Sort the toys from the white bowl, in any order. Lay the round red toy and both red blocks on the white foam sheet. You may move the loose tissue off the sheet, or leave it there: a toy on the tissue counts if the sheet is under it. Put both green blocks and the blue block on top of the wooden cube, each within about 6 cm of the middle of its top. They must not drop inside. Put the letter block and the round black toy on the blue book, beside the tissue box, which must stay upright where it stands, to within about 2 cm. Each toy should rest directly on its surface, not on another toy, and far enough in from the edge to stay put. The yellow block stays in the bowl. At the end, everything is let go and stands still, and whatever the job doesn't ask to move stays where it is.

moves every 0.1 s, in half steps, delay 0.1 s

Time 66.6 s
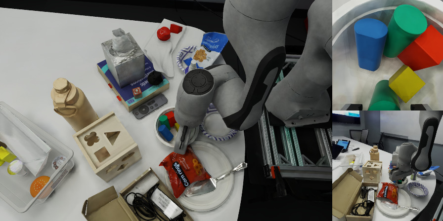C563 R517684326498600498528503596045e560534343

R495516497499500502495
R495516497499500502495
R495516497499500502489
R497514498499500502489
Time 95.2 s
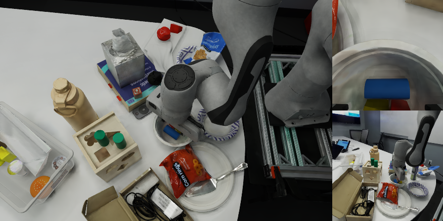C563 R507681330500600501421499561071e559534347

R495552497
R495552497
R495546497
R493540495
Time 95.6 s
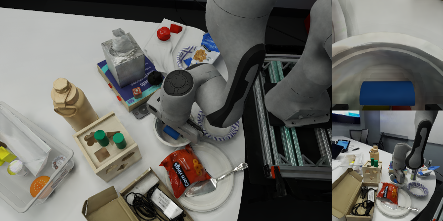C563 R508687330501600502421499561071e555538346

R493528495
R495518497
R495512497
R497508498
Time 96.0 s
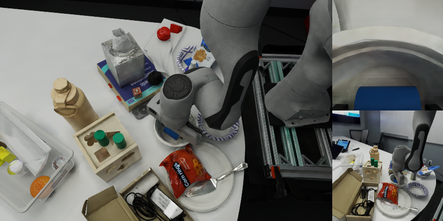C563 R508690330501600502421500561071e552540345

R497508498
R497508498
R498508499498500503495
R498508499499500502495
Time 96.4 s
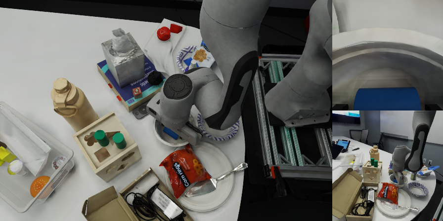C563 R507690329500600501421499561069e552541344

R500504500499500502489
R500502500500500500489
R498498499500500500489
R498498499500500500489
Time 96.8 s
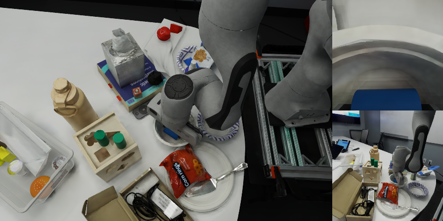C563 R507691329499600501421499561057e551542344

R500498500500500500495
R500498500500500500495
R502486501500498497495
R506474502501496496505
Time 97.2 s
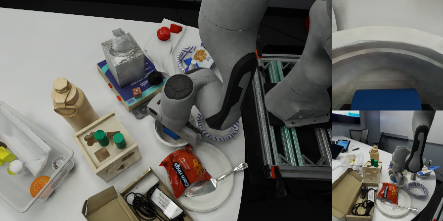C563 R507691329499600501421499561057e551541344

R498456499501496496500
R491438496
R474404491
R464380489
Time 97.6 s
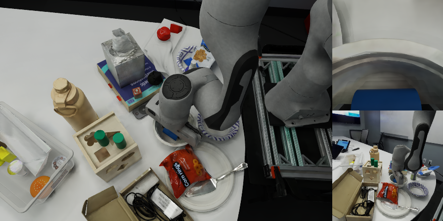C563 R506688328500600501421500561057e554539346

R457354491499484502500
R453338496499472504500
R447344502498448506500
R441358507500430507500
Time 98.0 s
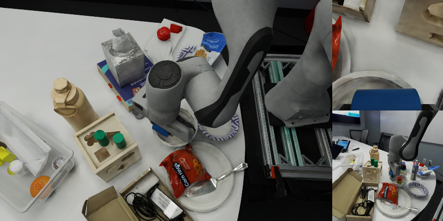C563 R498673325498600500418499557057e562532349

R435376505501418506500
R430390505501414506500
R433402501500422503500
R434410500499430502500
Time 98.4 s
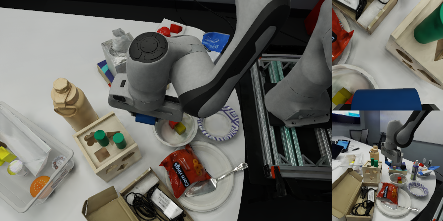C563 R485652326492600500402492517057e573526351

R452426498500448500500
R468442497498464499500
R488464496498480496500
R505478496496488495500
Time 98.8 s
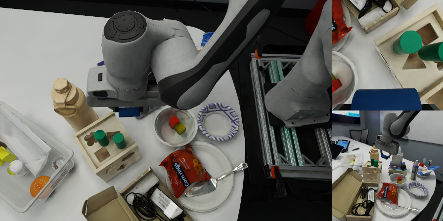C563 R475642326489599499401489491057e574526352

R512488496496492495500
R516492499496494495500
R516492499496496495500
R514492500496496495500
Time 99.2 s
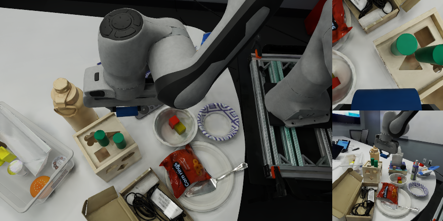C563 R474641326489599499401489489057e574526352

R512492501496496495500
R510490503
R508490503
R504494501
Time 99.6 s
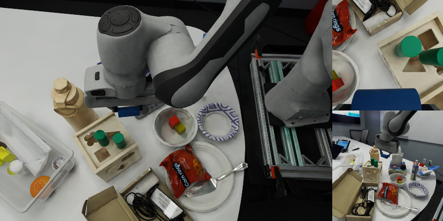C563 R475640326492600497401491487057e574525352

R504498501
R503502500
R504504501
R504504501
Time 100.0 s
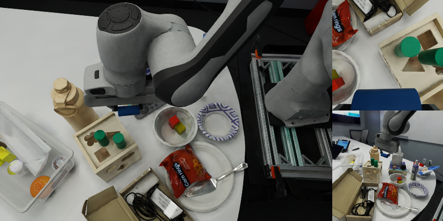C563 R475639326492600497401491487057e575525352

R504504501
hold
hold
hold
hold
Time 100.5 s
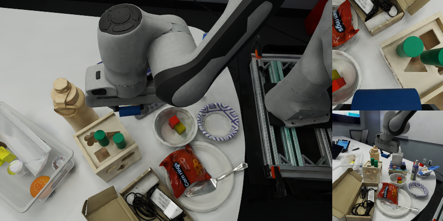C563 R476640326492600497401492487057e575525352

hold
R484496498500494503500
R468494497500486503500
R437496495501464506500
R407498493501446508500
R391530491501446506500
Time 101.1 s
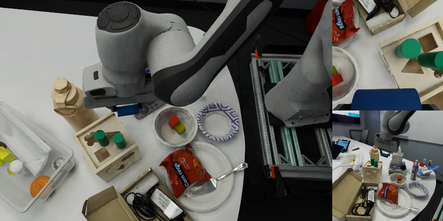C563 R474638325490599497403490477057e574525352

R385564492502452504500
R401594494503470500500
R420610495501482498500
R439598496501492498500
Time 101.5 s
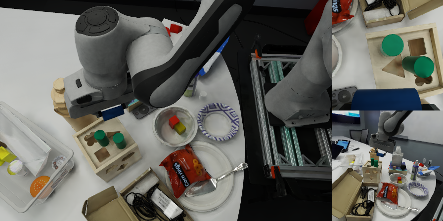C563 R464640324489599495410488457057e566529354

R453578494
R463548493
R469526495
R472514497
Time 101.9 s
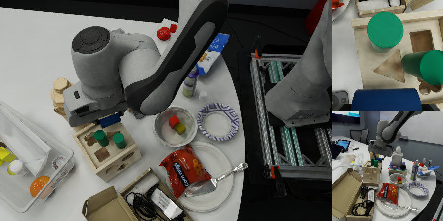C563 R459652324491599493411489455057e557536357

R474512501505498503500
R476514503
R479514502
R478524499
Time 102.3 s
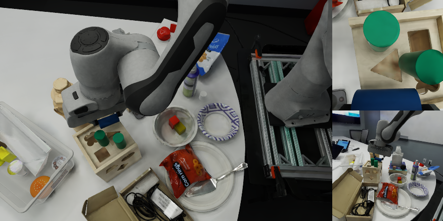C563 R458652324490599494412488454057e556537356

R482532497
R486532495
R491530496
R492518497
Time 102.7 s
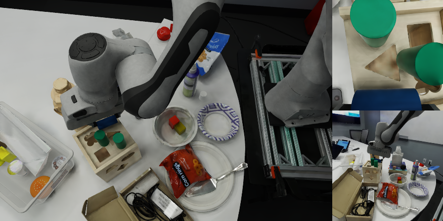C563 R456656324490599495412488453057e553539356

R494508498
R496502499
hold
hold
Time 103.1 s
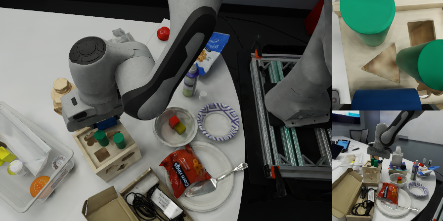C563 R456657324490599495412488453057e552540356

hold
hold
hold
R500500500500500500520
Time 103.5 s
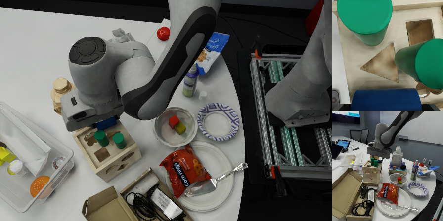C563 R456657323489599495412488454057e552540356

R500500500500500500520
R500500500500500500514
hold
hold
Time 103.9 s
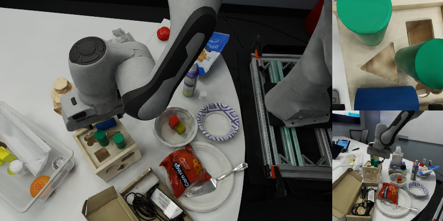C563 R456657323489599495412488454077e552540356

hold
R507482500498498499500
R515462503498496496500
R535428510498496496500
R554398517498496496500
R598392528499494494495
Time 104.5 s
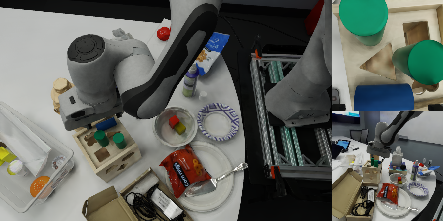C563 R455654323489599495412488454076e554538356

R639402540503494492495
R679438549505492489489
R704472555508488486489
R710514556509486484489
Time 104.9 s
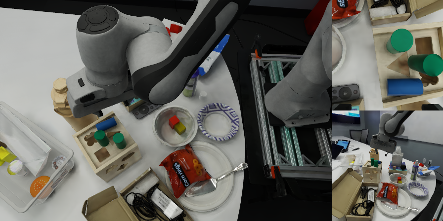C563 R468642327491599495413489452059e568529356

R706542556509484484490
R679580549508486486489
R654608543505486486500
R619632533504488488500
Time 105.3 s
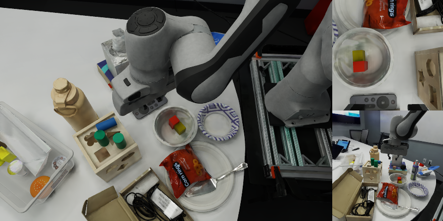C563 R493648334499600499416499446041e580523353

R588644528503488490500
R558638519499494492500
R537630509496498492500
R523602502496500495500
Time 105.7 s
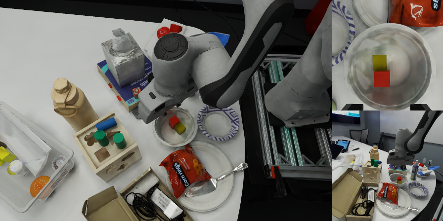C563 R504664337502600503419503441043e574525355

R514576498
R505540496
R500516497
hold
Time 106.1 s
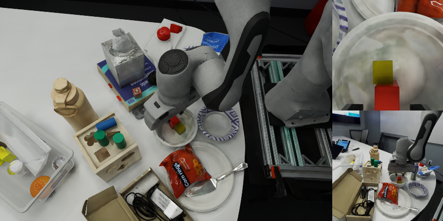C563 R507678338504600501419504441043e562533358

R500496503
R502498504
R505498503
R505498503
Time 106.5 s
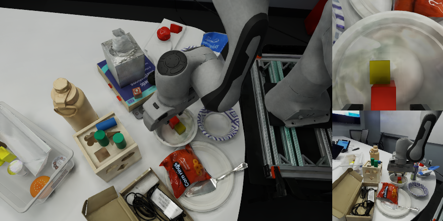C563 R507679337504600501419503441043e561533358

R505498503
R505498503
R506498502
R506498502
R506498502
R506498502
R506510502
R506522502
R504532501
R502542497
R500546493
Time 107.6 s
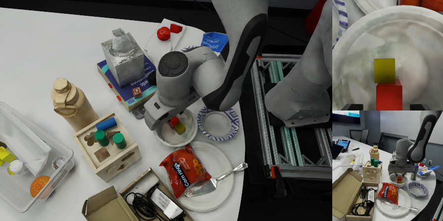C563 R508680339504600502419505441043e561533358

R497548493
R493544493
R487540494
R485530494
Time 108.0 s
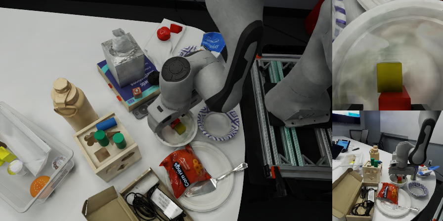C563 R510685339505600502419505441043e557536357

R485522494
R485516494
R485514494
R485514494496500502495
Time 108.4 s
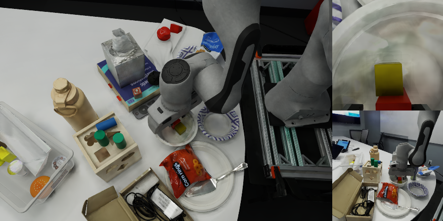C563 R510686338505600502419505441043e555537356

R485514494496500502495
R486514495497500500489
R491512499497500500489
R494508498498500499495
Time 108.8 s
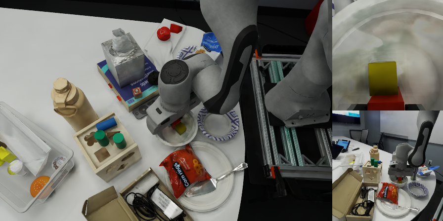C563 R508687338504600501419504441031e554538357

R498506499498500499489
R500506500498500499495
R500504500498500499495
R508490506500498497495
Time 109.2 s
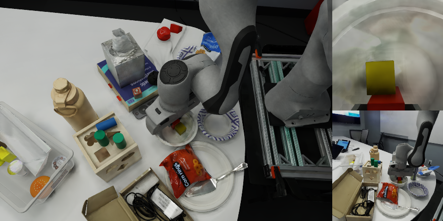C563 R508688338504600501419504441028e554539357

R516476509498496496505
R516456512
R515436513
R508396516
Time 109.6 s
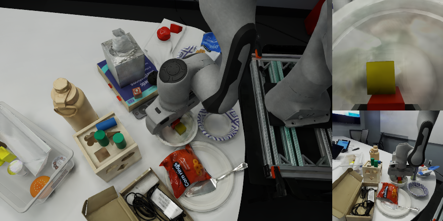C563 R508687338505600500420504441028e554539358

R504360515503500500500
R498330530506504502500
R498318545509508501500
R502336566510510503500
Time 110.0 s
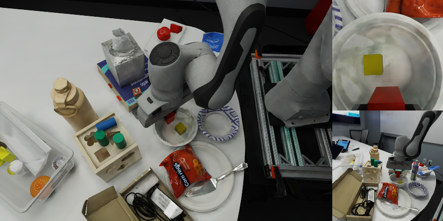C563 R502672338505600496418502442028e565531361

R504362577510512500500
R513402568508508499500
R516432550504506498500
R520460527
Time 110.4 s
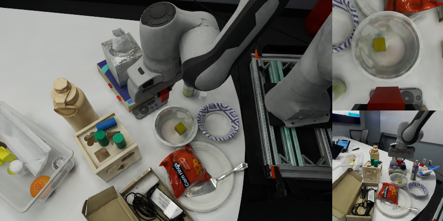C563 R498654347502600500415502447028e581523356

R522478511
R524484505
R523486502
R523486502
R523486502
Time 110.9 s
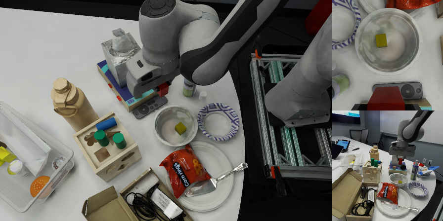C563 R498651350502600500415502448028e584522355

R520484502
R518486503
R515490503
R513496502
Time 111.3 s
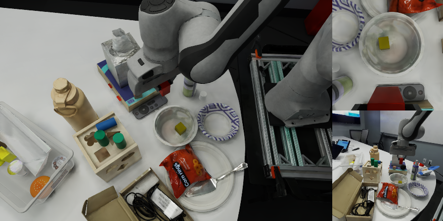C563 R499649350504600500415503448028e585521354

R510502500
R506504499
R500504500
R496504499
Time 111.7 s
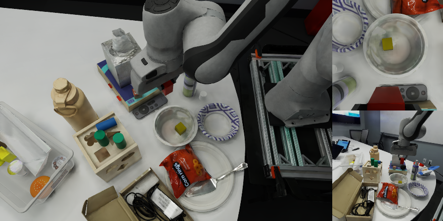C563 R501649350504600501415504448028e587521352

R493502500
R494502498
R494502498
R494502498
R494502498
R496502499
R497504498
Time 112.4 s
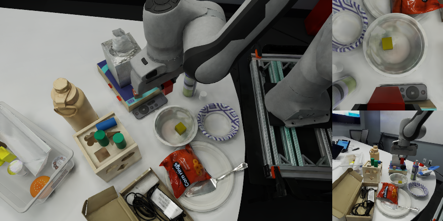C563 R501649351504600501415503448028e587521352

R497504498
R497504498
R497504518
R497504539
R499504588500504500500
R502504629500508500500
R506504664502512501500
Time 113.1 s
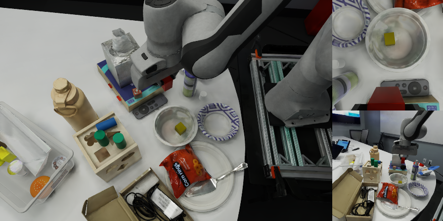C563 R501649357503600501414503448028e587521354

R510504682502514501500
R514504687503516502500
R516504688503516502500
R513506689504516501500
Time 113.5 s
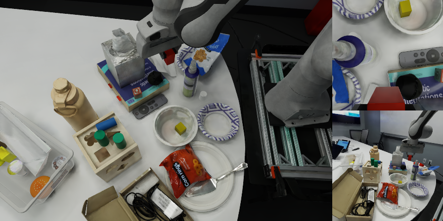C563 R503649380502600500411502455028e588521358

R510506689504516501500
R503512689504516501500
R497518690503516500500
R486532692503516500500
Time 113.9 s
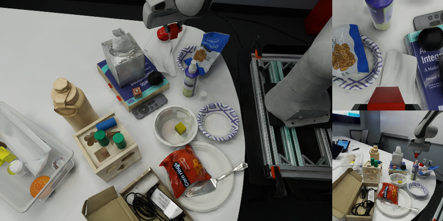C563 R507648411499600501406499466028e586523368

R476544692503516500500
R463562687504514498500
R449576682502514497500
R447602664502510497500
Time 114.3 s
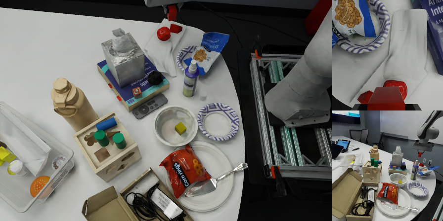C563 R505653438497600502403497475028e579529381

R452624647502508497500
R468634607503504495500
R483632576
R492604546505498496500
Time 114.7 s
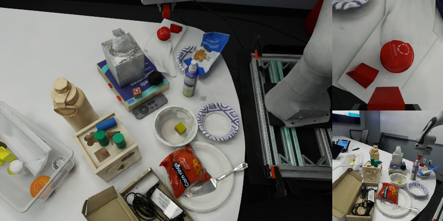C563 R500670456497600501402497481028e569543397

R496572527505496496500
R496532519505496496500
R497506518505496496500
R499492519505496496500
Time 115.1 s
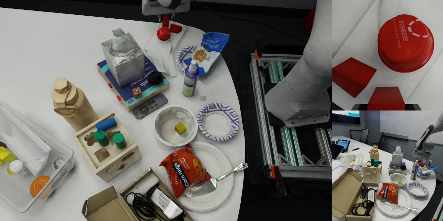C563 R500683459497600500402497482028e564552403

R500490517505496496500
R501492516505496496500
R502492514505496496500
R502502511503498495500
